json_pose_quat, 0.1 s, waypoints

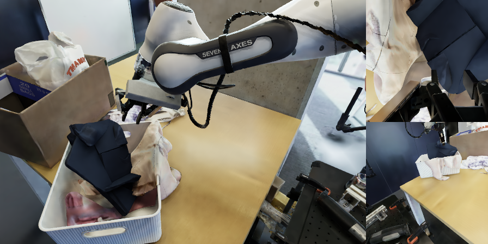R 826 219 269, 35 24 -91, 56 72 40, 40. Camera 362 540 689, 49 -60 -63, -77 -63 0
{"arm": {"position": [0.826, 0.219, 0.269], "rotation": [0.129, 0.328, 0.919, 0.174], "gripper": 0.040}}

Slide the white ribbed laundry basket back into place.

{"arm": {"position": [0.821, 0.215, 0.279], "rotation": [0.130, 0.330, 0.919, 0.173], "gripper": 0.051}}
